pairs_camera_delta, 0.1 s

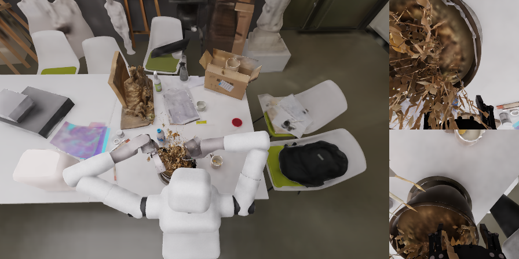R -28 214 1155, -9 50 86, 49 77 -40, 70. L -220 154 1181, 6 34 94, -92 39 -8, 70. Camera 1343, 1 -49 -87

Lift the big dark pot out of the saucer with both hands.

R: position x=+5 y=+6 z=-1 rotation rx=-0.9 ry=+0.8 rz=-1.0 | L: position x=-2 y=+10 z=+4 rotation rx=-0.9 ry=+0.1 rz=-1.9
